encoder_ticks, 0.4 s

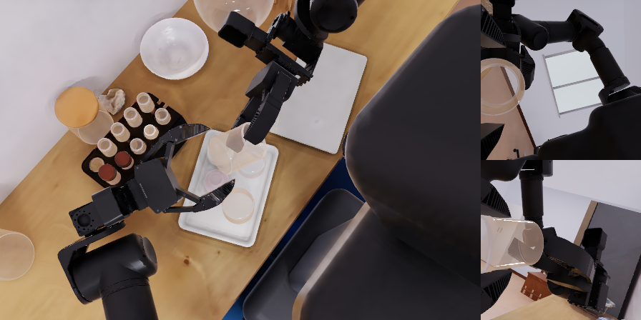R joints 96 -134 -44 -104 -116 -2 64, 265 -11 264, -24 96 14, 36 22 -91, 63. L joints -18 31 -41 -83 41 -30 -89, 273 16 276, -46 -88 15, -87 41 -25, 85. Camera 140 150 951, 16 -20 -97, -78 -62 0
3138,527,1551,866,732,2028,2776,63,1845,2406,1583,1102,2517,1705,1040,85

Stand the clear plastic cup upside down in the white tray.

3138,527,1551,867,732,2029,2777,48,1831,2411,1544,1114,2527,1679,1061,49
